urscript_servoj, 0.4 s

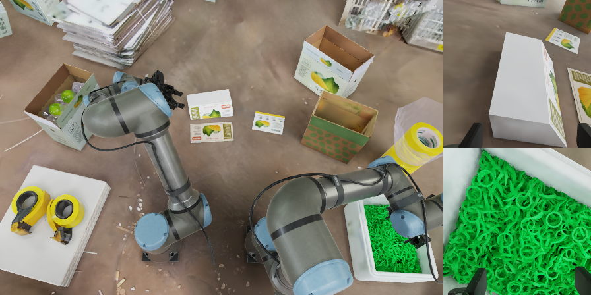R joints -159 -86 -118 -68 91 -6, 26 -639 174, 0 1 -100, -89 -45 0, 87. L joints -62 -129 -92 -82 40 113, 650 159 62, 5 -85 -52, -95 -20 25, 88. Camera -231 -43 1269, 46 1 -89, 1 -100 -1
servoj([-2.7761, -1.4972, -2.0628, -1.1848, 1.5802, -0.1109]) # right
rq_move(2) # right
servoj([-1.0900, -2.2504, -1.5985, -1.4333, 0.6968, 1.9646]) # left
rq_move(0) # left

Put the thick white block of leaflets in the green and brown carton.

rq_move(0) # right
servoj([-1.1039, -2.2606, -1.6044, -1.4061, 0.6859, 1.9699]) # left
rq_move(1) # left
